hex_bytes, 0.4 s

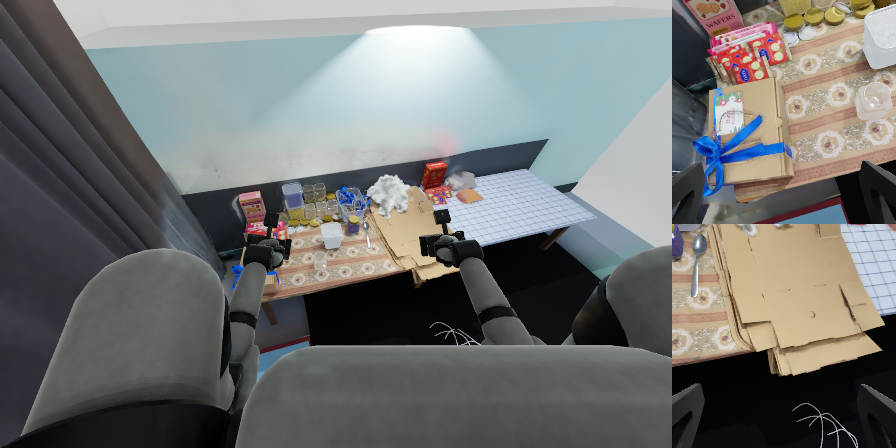R 339 627 520, 12 68 72, 98 -18 1, 89. L -226 630 515, -13 67 73, 98 21 -2, 89. Base. Camera 1004, -1 72 69, 100 1 0

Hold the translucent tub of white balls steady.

80080080080080080002D8008008008008008000238F286B7E4
